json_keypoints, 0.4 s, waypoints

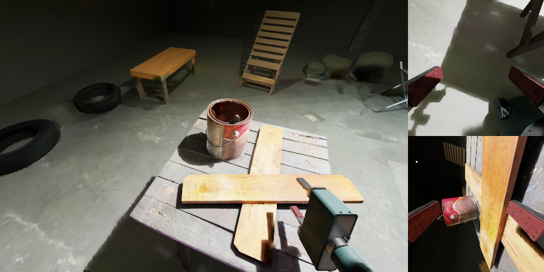R 587 -263 111, 93 0 -37, -37 0 -93, 86. L 467 410 -307, 44 1 -90, -2 -100 -2, 86. Base. Camera 346 -2 553, 74 -1 -67, 0 -100 0
{"right": {"points": [476.2, -262.8, 155.8, 607.2, -262.9, 159.8, 567.7, -262.6, 61.9]}, "left": {"points": [414.6, 408.8, -199.2, 466.1, 356.7, -308.0, 468.2, 462.7, -306.2]}, "base": [0.0, 0.0, 0.000]}

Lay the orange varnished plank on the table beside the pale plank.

{"right": {"points": [507.4, -263.9, 102.0, 638.5, -265.1, 105.5, 598.4, -264.0, 7.5]}, "base": [-0.1, 0.1, 0.000]}
